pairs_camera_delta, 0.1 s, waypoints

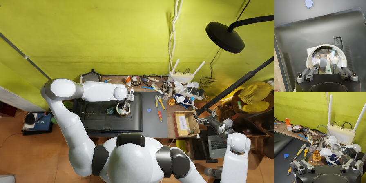R 412 130 995, -33 -45 83, 91 -37 16, 90. L -112 122 1166, -1 42 91, -19 89 -41, 30. Camera 1235, 1 -41 -91

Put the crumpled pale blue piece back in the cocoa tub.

L: position x=-12 y=-11 z=-28 rotation rx=+0.3 ry=-3.1 rz=-8.4 grip=+33
